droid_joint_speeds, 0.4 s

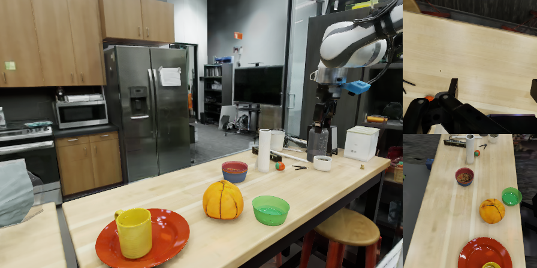R joints -6 -35 -18 -145 -11 115 -26, 349 -172 266, 6 -2 -100, -17 99 -3, 87. Camera -49 645 463, 78 -57 -24, -59 -81 -2

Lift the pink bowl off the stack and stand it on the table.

[0.09, 0.20, 0.05, 0.04, 0.06, 0.16, 0.10, 0.51]
